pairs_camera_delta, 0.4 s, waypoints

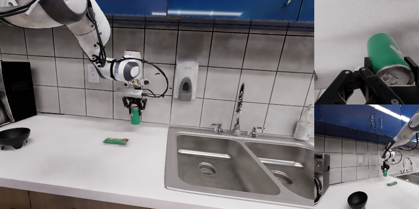R -126 50 889, -2 90 44, -97 -12 20, 57. Camera 382, 6 -97 -24

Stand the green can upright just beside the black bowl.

position x=-1 y=-5 z=-9 rotation rx=-0.5 ry=-0.1 rz=+0.1 grip=-40
